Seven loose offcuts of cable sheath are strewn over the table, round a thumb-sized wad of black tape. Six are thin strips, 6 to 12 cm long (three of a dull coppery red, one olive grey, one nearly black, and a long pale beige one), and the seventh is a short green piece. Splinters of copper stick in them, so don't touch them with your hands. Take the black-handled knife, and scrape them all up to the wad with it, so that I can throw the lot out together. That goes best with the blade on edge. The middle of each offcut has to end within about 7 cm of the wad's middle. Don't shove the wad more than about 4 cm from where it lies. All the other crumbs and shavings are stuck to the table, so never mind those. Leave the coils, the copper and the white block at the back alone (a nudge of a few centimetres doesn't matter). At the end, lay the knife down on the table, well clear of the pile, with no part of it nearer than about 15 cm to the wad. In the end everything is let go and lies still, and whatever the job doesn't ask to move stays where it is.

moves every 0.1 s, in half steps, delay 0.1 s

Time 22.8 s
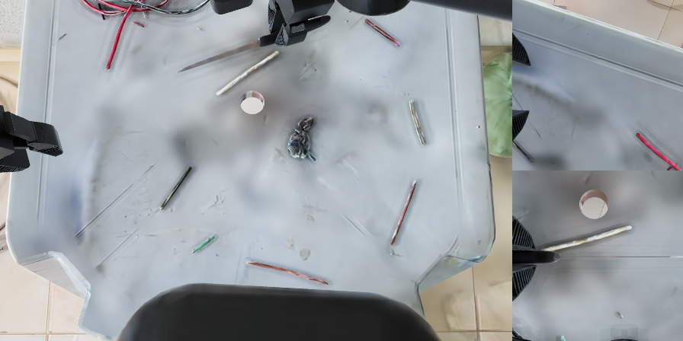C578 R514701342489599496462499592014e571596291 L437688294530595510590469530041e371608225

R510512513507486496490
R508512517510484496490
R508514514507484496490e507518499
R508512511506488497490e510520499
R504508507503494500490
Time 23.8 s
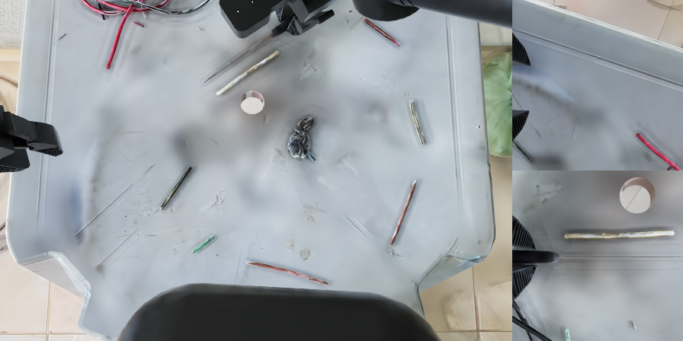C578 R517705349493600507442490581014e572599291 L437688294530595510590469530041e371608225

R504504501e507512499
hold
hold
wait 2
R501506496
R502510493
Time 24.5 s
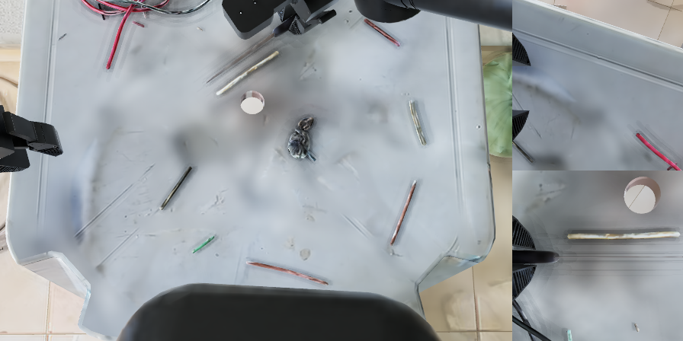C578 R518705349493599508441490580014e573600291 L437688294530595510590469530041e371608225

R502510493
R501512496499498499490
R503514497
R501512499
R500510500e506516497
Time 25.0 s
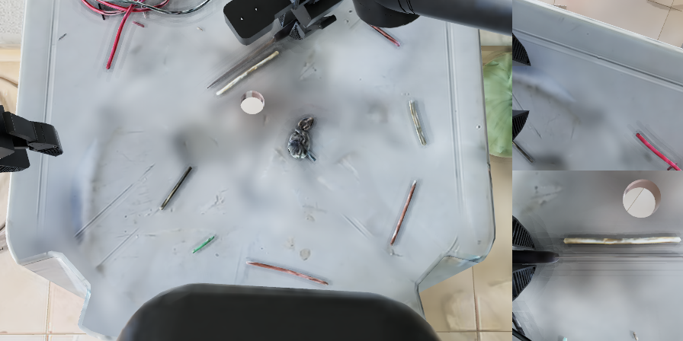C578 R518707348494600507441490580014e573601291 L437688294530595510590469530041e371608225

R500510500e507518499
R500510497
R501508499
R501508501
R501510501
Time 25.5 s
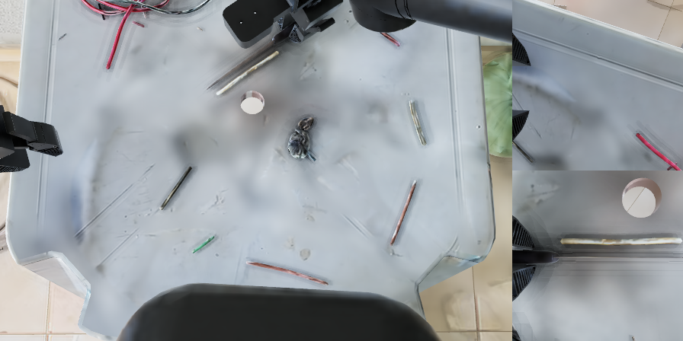C578 R518709348494600507441491580014e574604290 L437688294530595510590469530041e371608225

R500500500
R500500500
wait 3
R503502494
R506502492503498500490
R516502485500490497490
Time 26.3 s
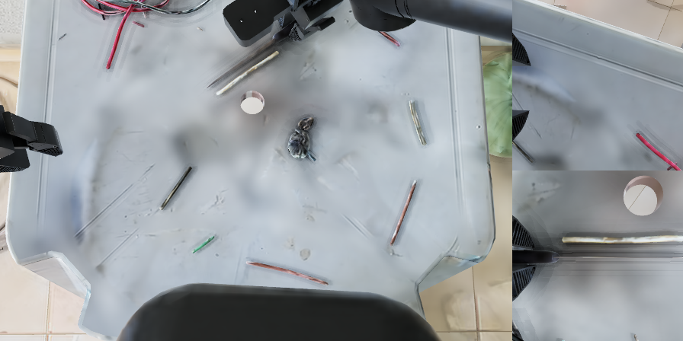C578 R518709349494599508441490580014e574604290 L437688294530595510590469530041e371608225

R524502479496484496490
R533500474494478494490
R540500470493474493490
R539498468495472491490
R537496470497472491490e528490492
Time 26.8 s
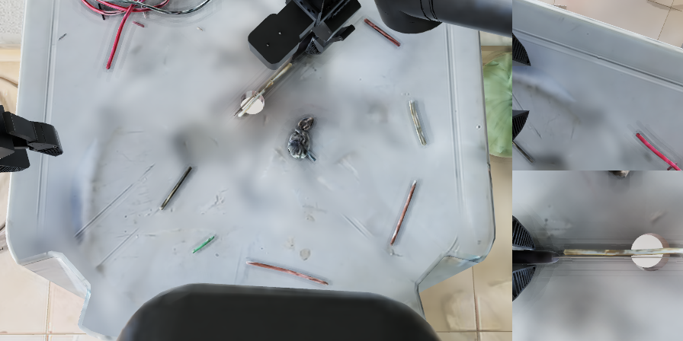C578 R525709342497600503426496567014e579601289 L437688294530595510590469530041e371608225

R526496475497480494490e524496493
R514498483497488497490
R502490493500494500490
R500482503
R484460501500498503490
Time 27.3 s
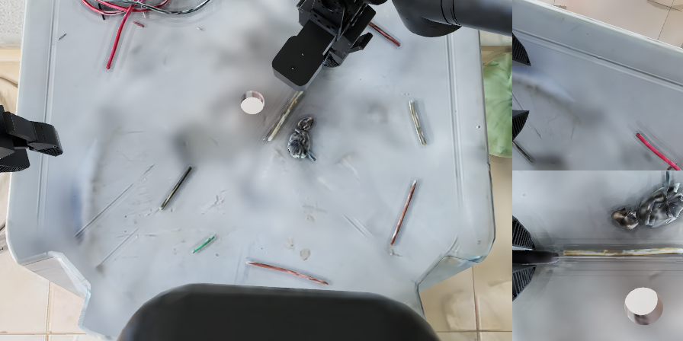C578 R529708338501600501418500557014e582599288 L437688294530595510590469530041e371608225

R469440494499494504490
R449456485503492506490
R438484476506490506490
R430498465504486507490
R457496481503492506490
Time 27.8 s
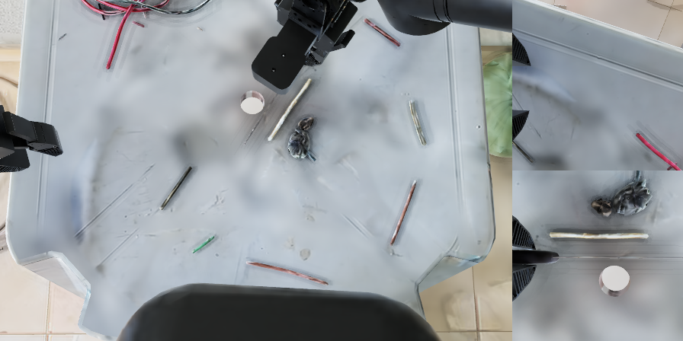C578 R517701333496600503414495551014e581596289 L437688294530595510590469530041e371608225

R459498481503492503490
R444498476504490504490
R427498465504486507490e483514505
R458498479503492506490e496516501
R457500475500492506490
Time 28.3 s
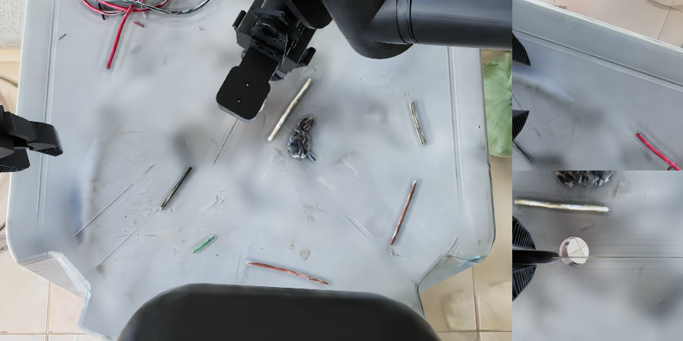C578 R506700328492600506411491544014e577596290 L437688294530595510590469530041e371608225

R442498475503490506490
R428500466503488509490
R459500478501492504490
R461500479501492504490
R444502474503490506490e483528503
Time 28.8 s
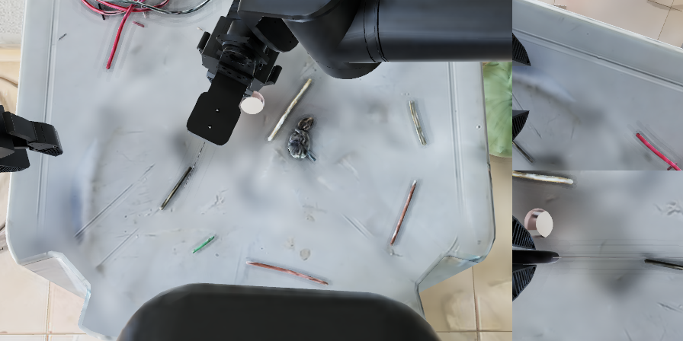C578 R494700323487599507408486538014e573599291 L437688294530595510590469530041e371608225

R434502466501488507490e480534502
R457502475500494506490
R469508485501496504490
R471516487501496504490
R472518485500494503490
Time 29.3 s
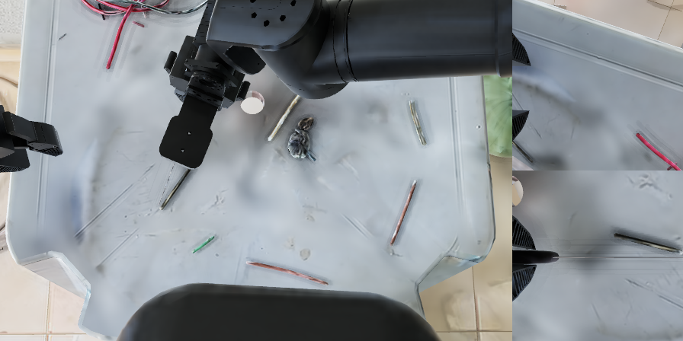C578 R483702317483598507407481531014e569604291 L437688294530595510590469530041e371608225

R480514491e493528498
R483510494e497530497
R485508493500498503490
R486506497
R487506496
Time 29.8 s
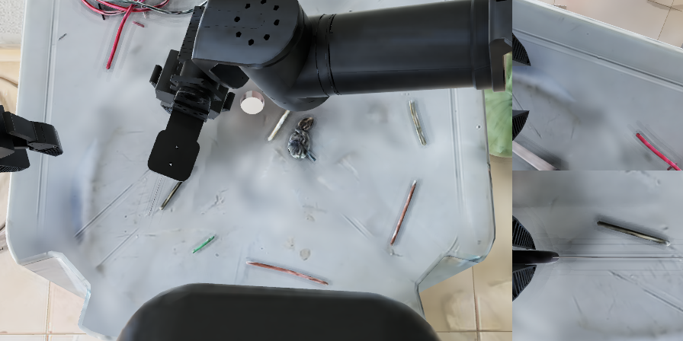C578 R479705315481598507406480528014e566609291 L437688294530595510590469530041e371608225

R487508496500498503490
R489506497e501524496
R494504497e503520497
R496502499
hold
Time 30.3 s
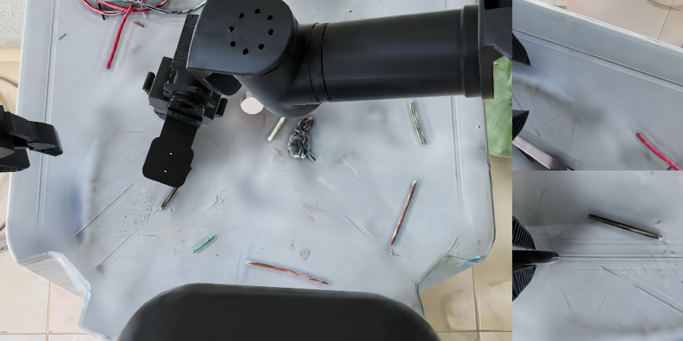C578 R476706313480598507406479527014e565612291 L437688294530595510590469530041e371608225

hold
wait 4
R496502490500498500490
R493504481500494500490
R495510483
R499514490
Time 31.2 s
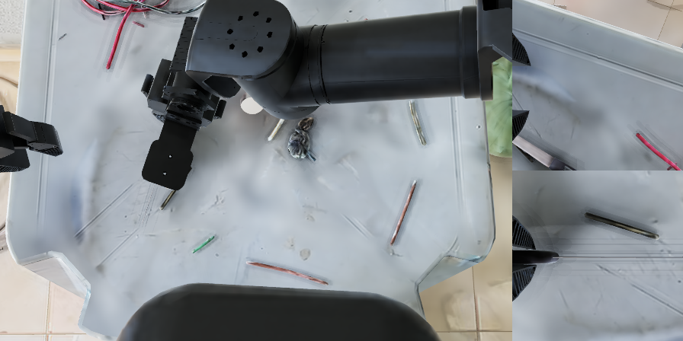C578 R475707312480598507406479525014e565612290 L437688294530595510590469530041e371608225

R504512496e507524496
R507510502e511524495
R513506507499492499490
R518500516499484496490
R529502525500478492490
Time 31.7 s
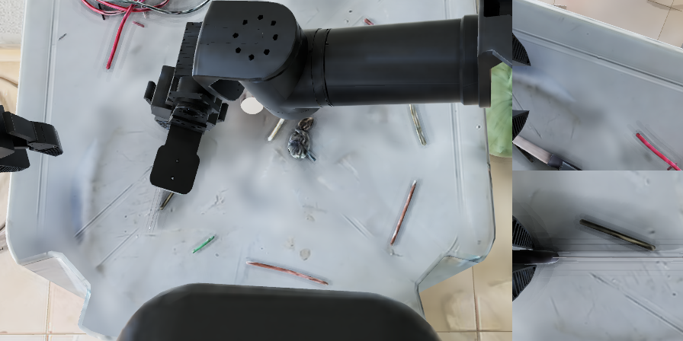C578 R477709312480598504404479520014e566615290 L437688294530595510590469530041e371608225

R532502527502472490490
R533502529502470490490e492498500
R535502528502470490490e490502501
R529502522502472493490
R531500520503472492490
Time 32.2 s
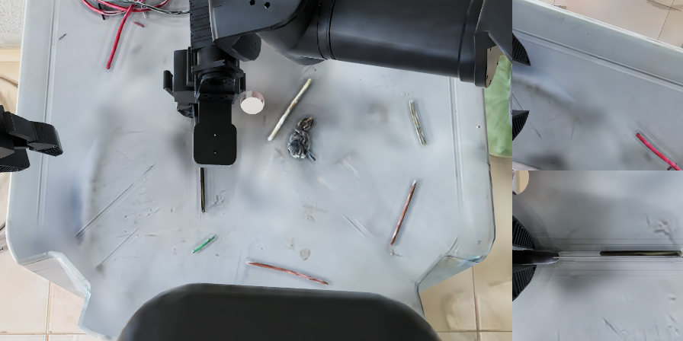C578 R484709317486599499401486490014e563613290 L437688294530595510590469530041e371608225

R536502520503470489490
R534502520503470492490
R534500518504470490490e486502500
R538500516506470489490e493504498
R528498506506472494490
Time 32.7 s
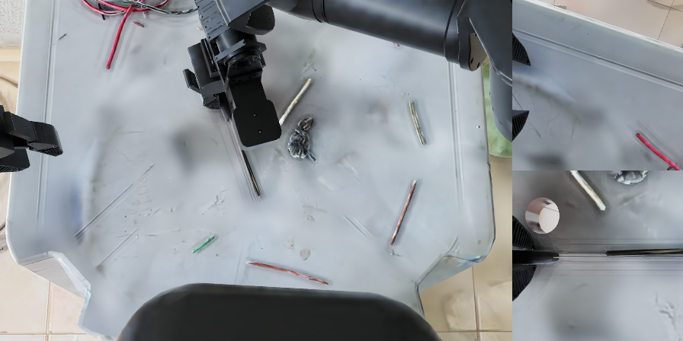C578 R493709321494600500406495465014e559611291 L437688294530595510590469530041e371608225

R528496506506470494490
R527496505503476494490
R517496506504486496490
R506490503503494497490e503506500
R497484497e500508500
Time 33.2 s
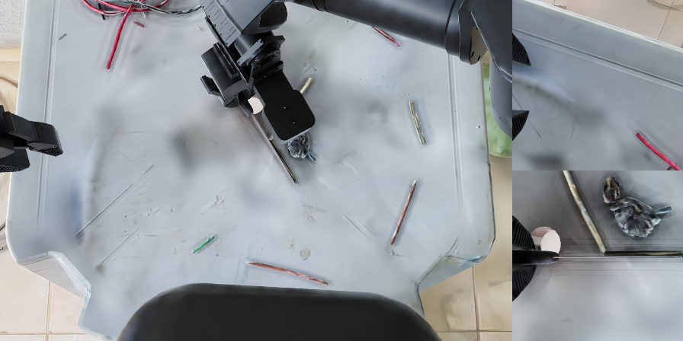C578 R498708322498600502415500447014e559609291 L437688294530595510590469530041e371608225

R506464500499500499490
R524444505
R548458515504498496490
R566486517506496494490
R573500513504494493490e548504495
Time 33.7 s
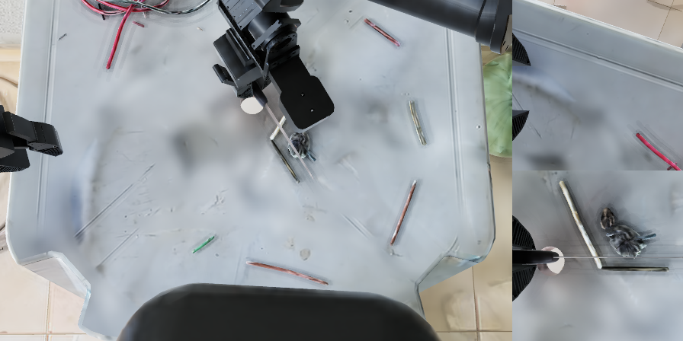C578 R505700323501600503416502446014e564606291 L437688294530595510590469530041e371608225

R544498508e531508495
R538500505501498499490
R555500508504496496490
R575500514504498493490
R542498506
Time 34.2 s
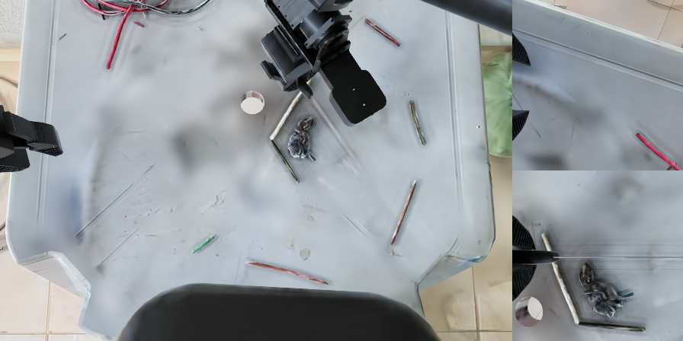C578 R520701326505600506417508444014e574606290 L437688294530595510590469530041e371608225

R544498508503498497490
R559498510504496496490
R573496515506498494490
R541496508
R541498508503496497490
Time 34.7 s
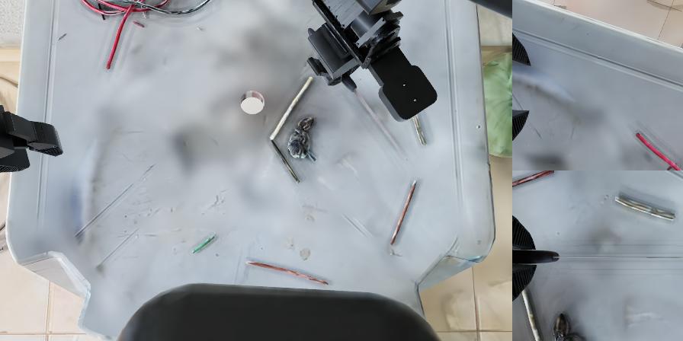C578 R535701328509599509419512443014e583605288 L437688294530595510590469530041e371608225

R558500511503496494490
R566500514504498493490
R541500508
R530508505
R528514506503498497490
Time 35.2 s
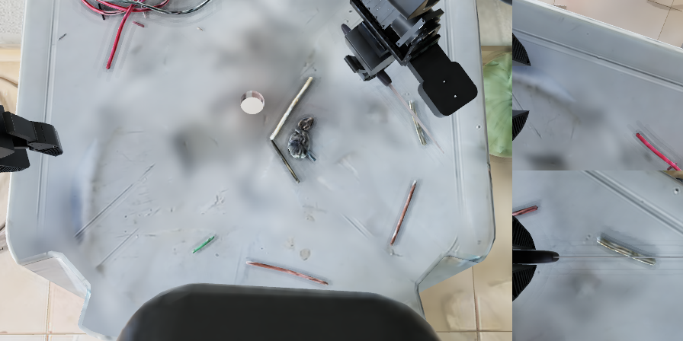C578 R547701331512599512421516442014e589605286 L437688294530595510590469530041e371608225

R528516503
R520514500
R520512500501498499490
R517510500
R513510499
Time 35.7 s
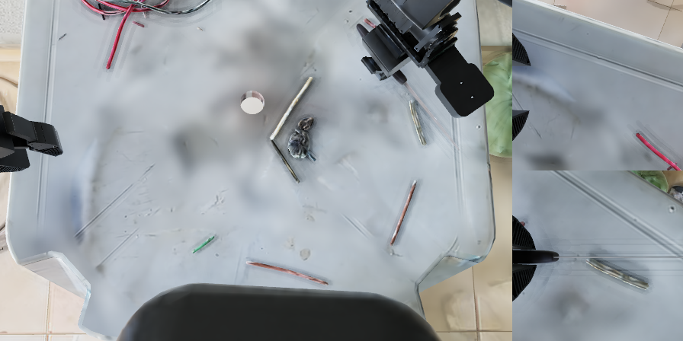C578 R553704332513598513421519441014e592606284 L437688294530595510590469530041e371608225

R513508502
R513508502500498497490
R513508502
R508506500
R504502499
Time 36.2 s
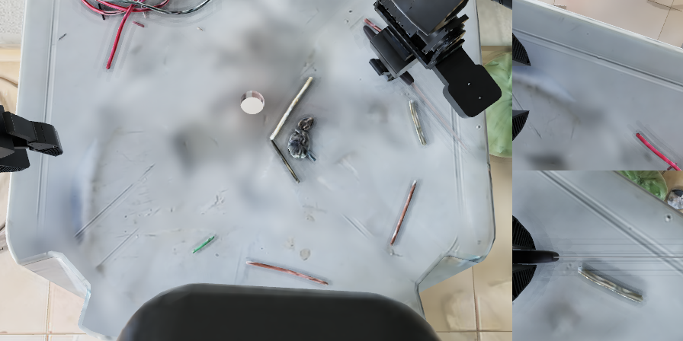C578 R556706333514598514422519440014e593606284 L437688294530595510590469530041e371608225

hold
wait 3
R507510502500502500490
R511518503500504500490
R506516500
R497510500
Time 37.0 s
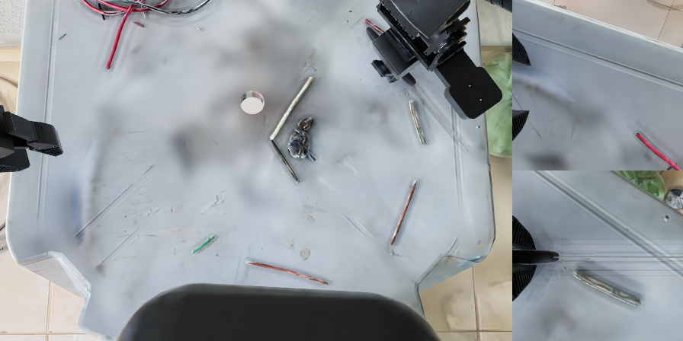C578 R557708333514598513421519441014e593607284 L437688294530595510590469530041e371608225

R486504500500510503490
R476502498499516504490
R469500499497522506490
R465500498496526507490
R465500498497528508490
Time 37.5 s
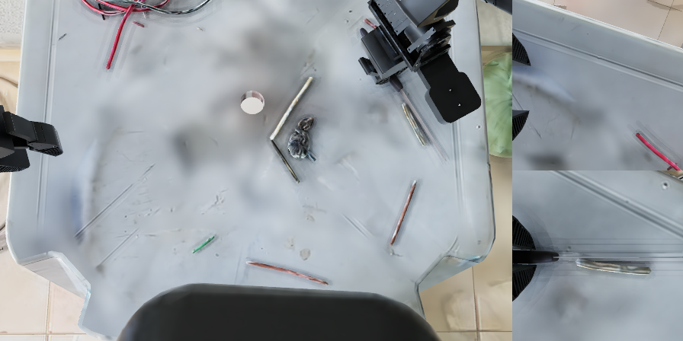C578 R552709332513599509413516452014e591609284 L437688294530595510590469530041e371608225

R466500497497530508490
R465502492497528508490
R466502494497528508490
R465500489498528510490
R466498488500528508490
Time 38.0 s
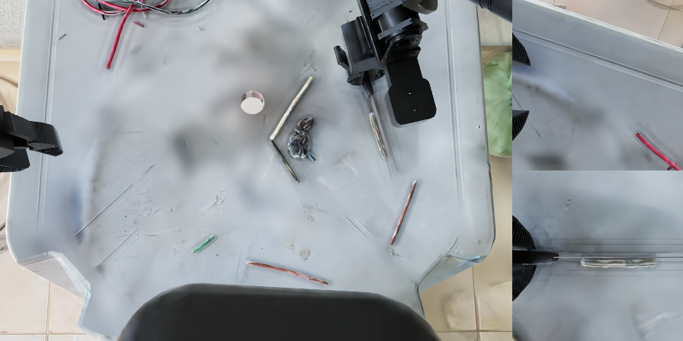C578 R543709330507600504403507477014e591612284 L437688294530595510590469530041e371608225

R465498484501526510490
R465498484501526510490
R475498485500520508490
R480498488500512506490
R493490496500506503490
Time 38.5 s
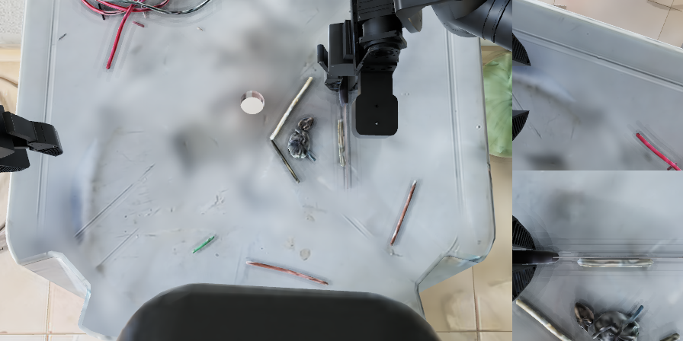C578 R536709327500600504400500499014e596615281 L437688294530595510590469530041e371608225

R500484500
R513462496499504499490
R519442490497506497490
R533458479500512494490
R547484466502518493490
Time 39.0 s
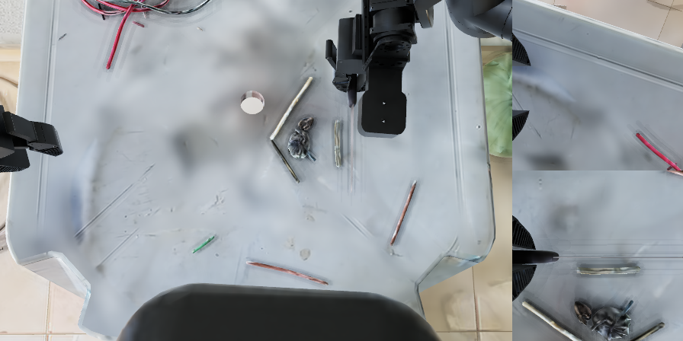C578 R540701324502600502400502505014e601612278 L437688294530595510590469530041e371608225

R546498458500516494490e549508461
R546500456499516493490e545510460
R548500454499518493490
R543500458499516493490
R545502457499516493490
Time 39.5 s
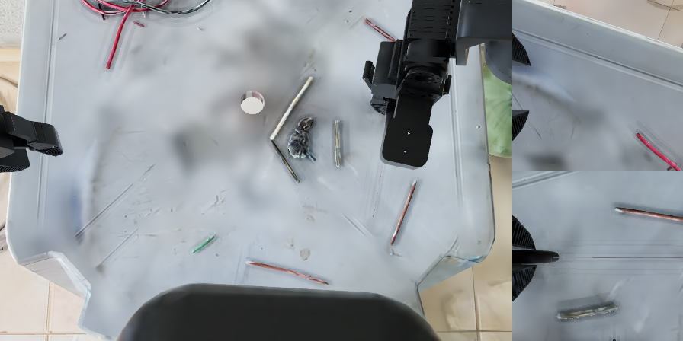C578 R553700314509600501403509522014e612612269 L437688294530595510590469530041e371608225

R546506456499518493490
R545508460497516494490
R523504475497508497490
R517510483499506496490
R516516482499506496490
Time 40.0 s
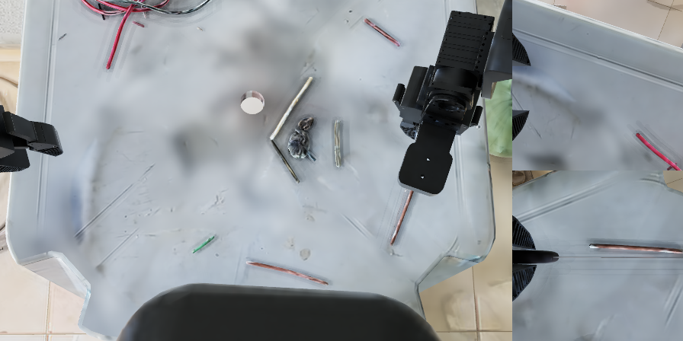C578 R563701306515599498407514534014e619612261 L437688294530595510590469530041e371608225

R519516479497506497490
R516512485499506499490
R513510490500506497490
R509510489
R509508489499502499490
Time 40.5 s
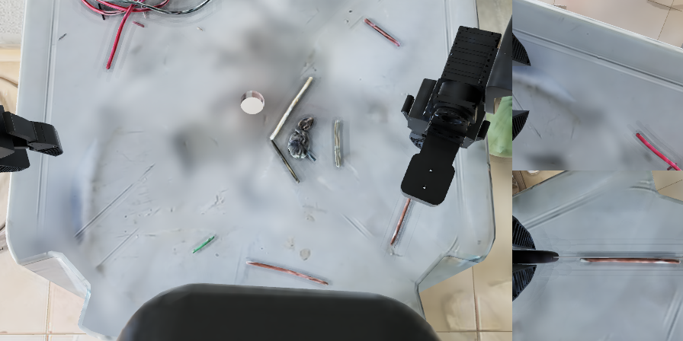C578 R567705303517598497409517538014e621613258 L437688294530595510590469530041e371608225

R510508490499504499490
R509508492
R506508492
R501504496
hold
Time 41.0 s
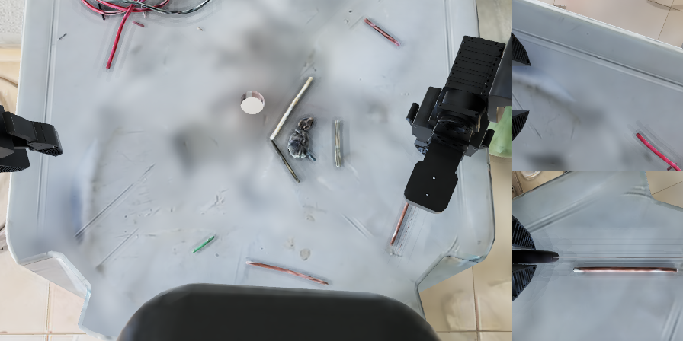C578 R569706301518598496410518540014e622613257 L437688294530595510590469530041e371608225

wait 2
R506508494500502500490
R510518490
R506516492
R497510500
R486504514501506501490
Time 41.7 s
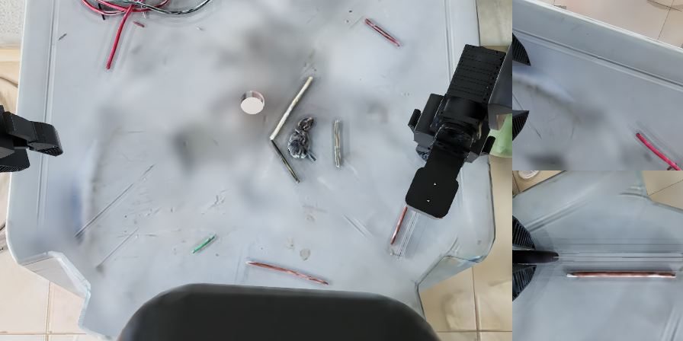C578 R570709299518598495410518541014e622614256 L437688294530595510590469530041e371608225

R476502521501510504490
R466500528504514507490
R460500533505516509490
R456500535505516509490
R456500535505518509490
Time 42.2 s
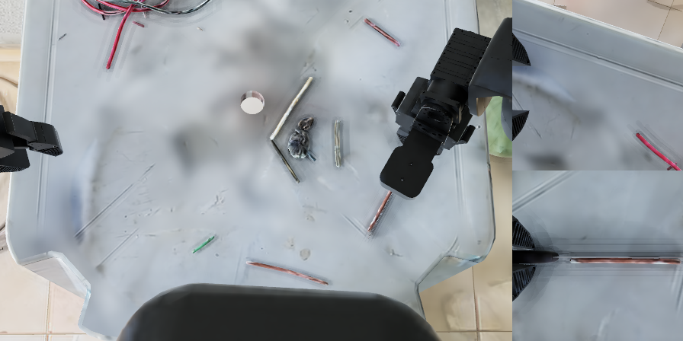C578 R562709305512599497415512551014e619616260 L437688294530595510590469530041e371608225

R456498532505518509490
R456498532507518507490
R454498530507516507490
R454496530508516506490
R466496525507512504490
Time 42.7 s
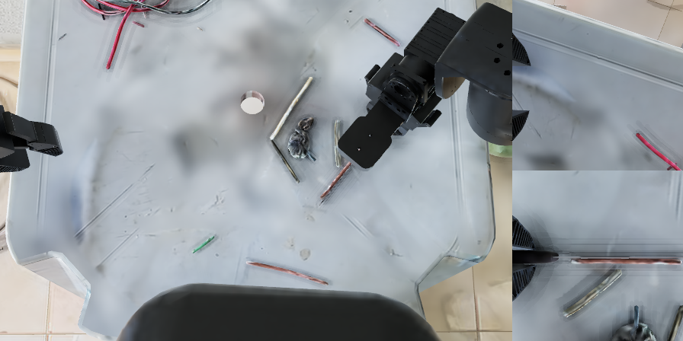C578 R551709313505600501424503565014e615619264 L437688294530595510590469530041e371608225

R473498515504508504490
R489492505
R499484499
R503462486499504501490
R502440479497510503490
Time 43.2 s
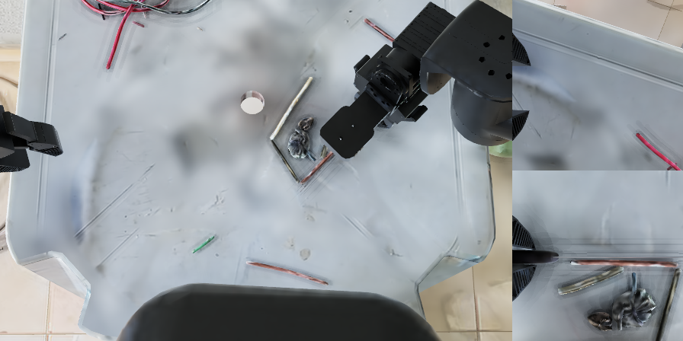C578 R547707315503600503428500569014e613620266 L437688294530595510590469530041e371608225

R492458460497518500490
R488484442497526497490
R485500445496518499490e500522492
R490502443494518497490e497522494
R488500436494528497490
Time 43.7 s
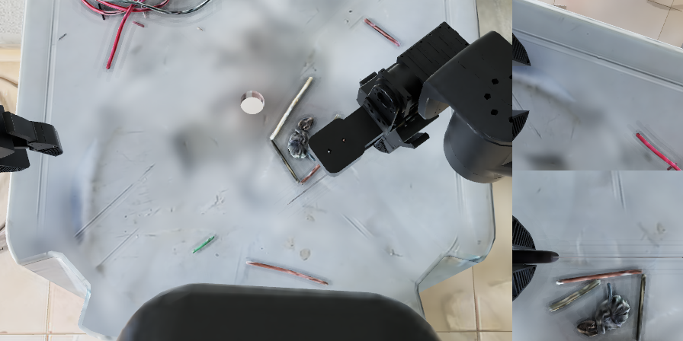C578 R546700304505600499442504581014e615620263 L437688294530595510590469530041e371608225

R485500445496518499490
R486500442496518499490
R487500435494526497490
R486502442493518498490
R487502443494520500490e481502518
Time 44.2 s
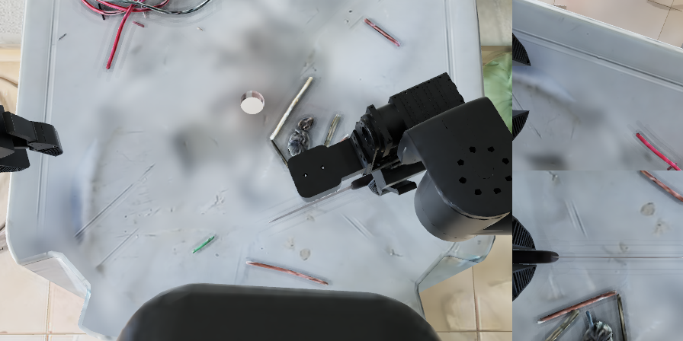C578 R544700289507600494462508592014e613625264 L437688294530595510590469530041e371608225

R487500435494526500490e476504524
R488496447496516499490
R488498447494518500490
R491502442490522507490
R495512446487514507490e508550459
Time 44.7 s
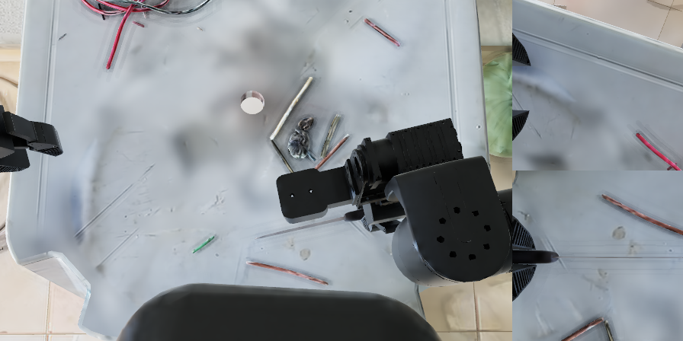C578 R542699276504599489480512597014e609628266 L437688294530595510590469530041e371608225

R500508480494506503490
hold
hold
hold
hold
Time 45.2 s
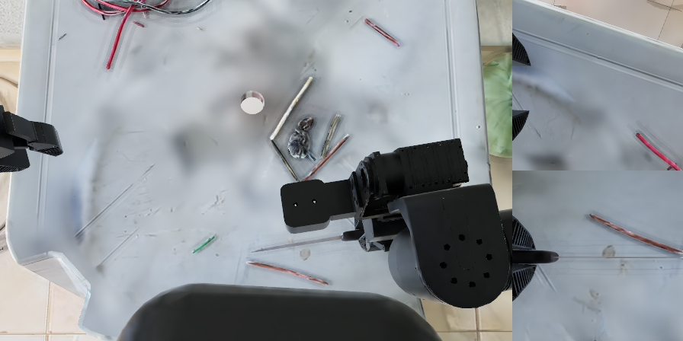C578 R541701271502599485485515598014e611635258 L437688294530595510590469530041e371608225

R500496500497502514490
R497492500495504530490
R500494500498506521490
R500496500500504506490e510498485
Re501494507
hold
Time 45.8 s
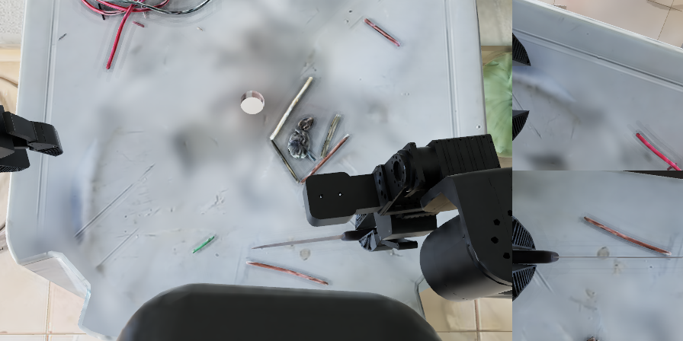C578 R541700271489598482485516598014e617636249 L437688294530595510590469530041e371608225

Re504476518
Re508452537
R503496506e508440543
R503496509e505434543
R507494513506500497490e503428544
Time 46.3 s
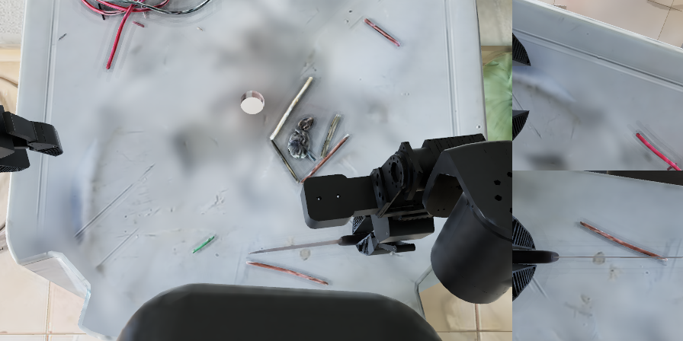C578 R540701269487597479484519597014e617629254 L437688294530595510590469530041e371608225

R511490523510500496490e501420544
R512490527511502497490e499410545
R509492527511502497490e496398548
R505494514507502499490e489380555
R503494511e483362561
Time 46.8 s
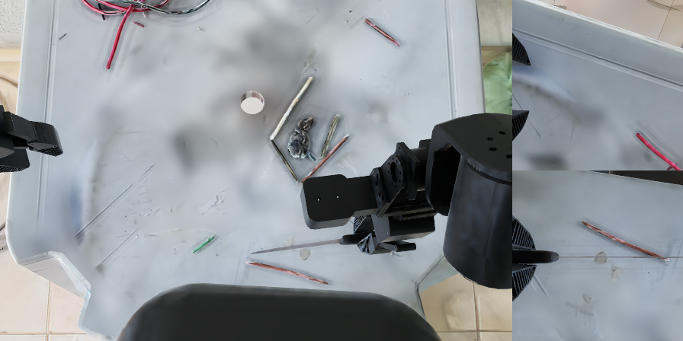C578 R541701270489597481483517597014e617620260 L437688294530595510590469530041e371608225

R504494510e478354560
R505492509503506500490e476366550
R511490512504510499490e482396534
R511490514504510499490
R508492511503508497490
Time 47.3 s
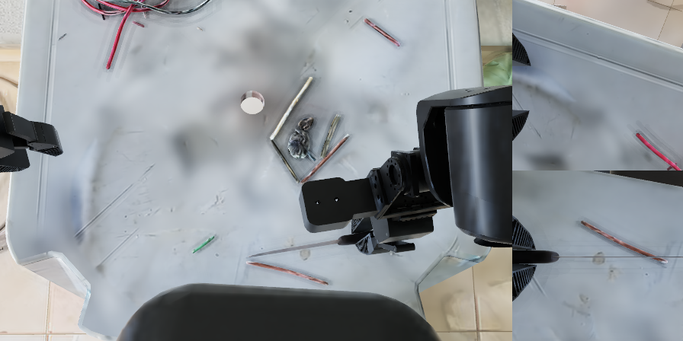C578 R540701270489598481481516597014e614603268 L437688294530595510590469530041e371608225

R504494501501508499490
R501494501503506500490
R501494501501506501490
R500494500500508500490
R501496496499506499490
